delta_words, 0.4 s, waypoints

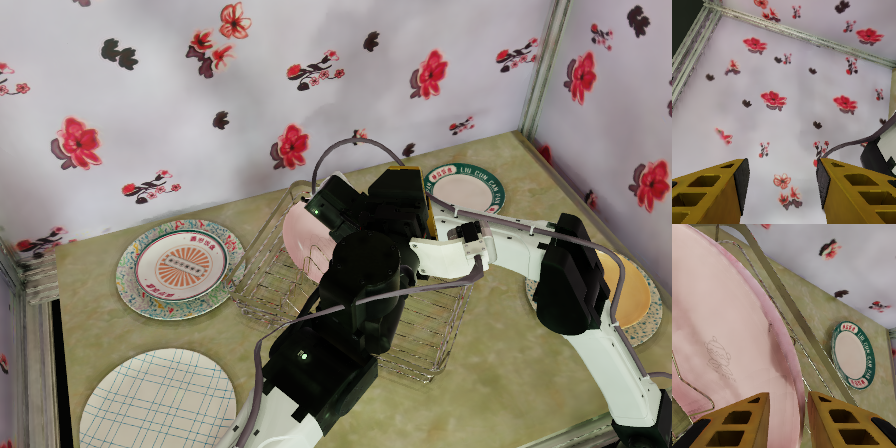R 47 785 737, 1 62 78, 74 -53 42, 21. L 88 472 488, 35 -9 93, 30 95 -2, 42. Camera 964, 0 73 68, 100 0 0

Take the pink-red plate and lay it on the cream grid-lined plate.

R up 1 tipaway 0 close 18 L left 27 down 43 near 17 tipnear 3 ccw 2 close 1
